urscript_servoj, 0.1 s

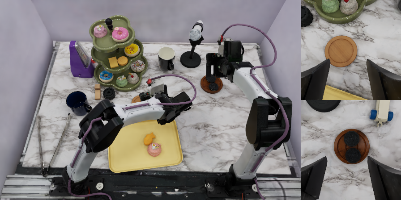R joints 3 103 80 -21 1 0, 477 -276 131, 71 4 -71, 5 -100 0, 75. L joints -57 121 90 -46 -63 -73, 351 22 90, 80 41 -43, 44 -90 -4, 67. Camera -165 16 955, 51 0 -86, 1 -100 0
servoj([0.0594, 1.8041, 1.3879, -0.3617, 0.0144, -0.0066]) # right
rq_move(33) # right
servoj([-0.9865, 2.1177, 1.5783, -0.7987, -1.1074, -1.2795]) # left
rq_move(55) # left

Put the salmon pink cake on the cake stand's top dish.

servoj([-1.0511, 1.9835, 1.4434, -0.7132, -1.0246, -1.2053]) # left
rq_move(38) # left
